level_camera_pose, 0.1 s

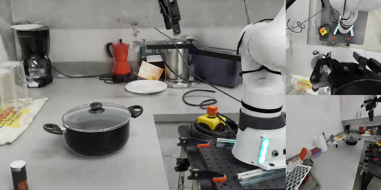R 86 137 942, 26 96 10, 15 6 -99, 88. Camera 577, 0 32 95, 100 0 0
R521534485526596510515506401088

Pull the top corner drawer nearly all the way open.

R518536494529595515526507404088
